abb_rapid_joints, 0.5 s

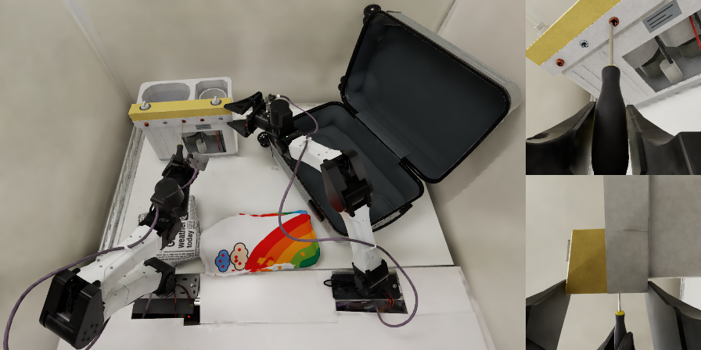R joints 30 129 98 29 -24 90, 499 111 251, 57 82 -4, -4 -2 -100, 70. L joints -26 54 23 31 -29 36, 328 259 235, 100 6 0, 5 -81 -59, 27. Camera -174 -17 949, 53 2 -85, 1 -100 -2
T_ROB_R: MoveAbsJ [30.5,129.1,98.2,28.5,-24.5,90.5], vmax, fine, tool0;
T_ROB_R: g_MoveTo 70.0;
T_ROB_L: MoveAbsJ [-25.9,54.1,22.5,31.2,-29.2,36.0], vmax, fine, tool0;
T_ROB_L: g_MoveTo 26.7;

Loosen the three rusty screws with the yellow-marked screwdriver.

T_ROB_R: MoveAbsJ [30.1,129.1,98.2,28.9,-24.7,90.1], vmax, fine, tool0;
T_ROB_R: g_MoveTo 29.2;
T_ROB_L: MoveAbsJ [-25.8,55.8,23.4,30.9,-29.2,36.0], vmax, fine, tool0;
T_ROB_L: g_MoveTo 0.0;
